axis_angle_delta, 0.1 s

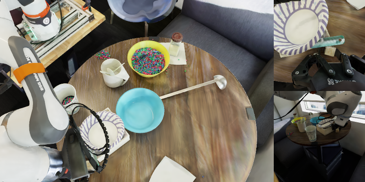R 698 -312 22, 22 39 -89, 85 -52 -2, 54. Camera 890 -287 786, -30 34 -89, 75 67 0

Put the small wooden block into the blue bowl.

position: 0.6 -0.1 -0.4; rotation: -0.39 -0.75 -0.54 1.2; gripper: 1.4
